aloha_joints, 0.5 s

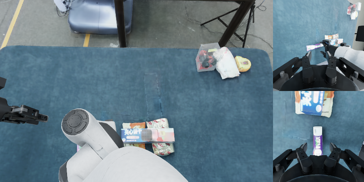R joints 40 17 4 -136 -1 153 85, 363 102 69, -1 0 -100, -100 -9 1, 70. L joints 30 -12 -11 -141 -38 110 -5, 413 262 257, -2 -58 -82, -1 -82 58, 45. Camera 242 -42 867, 39 -2 -92, -3 -100 1
[0.522, -0.211, -0.198, -2.458, -0.656, 1.921, -0.095, 0.53, 0.698, 0.301, 0.064, -2.371, -0.025, 2.667, 1.475, 0.82]

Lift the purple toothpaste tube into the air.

[0.522, -0.211, -0.198, -2.458, -0.656, 1.921, -0.095, 0.53, 0.710, 0.423, 0.049, -2.356, -0.054, 2.781, 1.489, 0.82]
